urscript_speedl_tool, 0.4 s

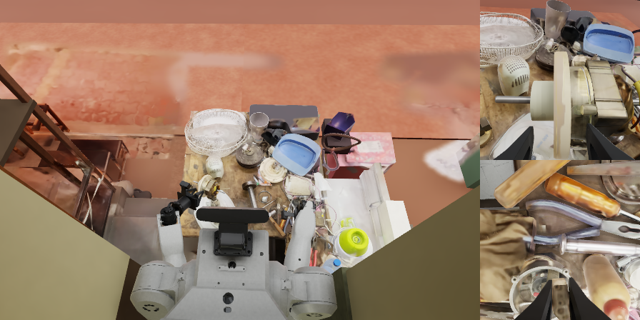R 280 1522 518, -8 100 -3, 7 3 100, 14. L -225 1269 589, 50 44 75, 87 -22 -45, 44. Camera 1623, -2 86 52, 100 2 0

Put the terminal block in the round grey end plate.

speedl(in_tool([-0.014, -0.009, 0.001, 0.00, 0.00, 0.00]), a=5) # right
rq_move(255) # right
speedl(in_tool([0.000, 0.000, 0.000, 0.00, 0.00, 0.00]), a=5) # left
rq_move(131) # left
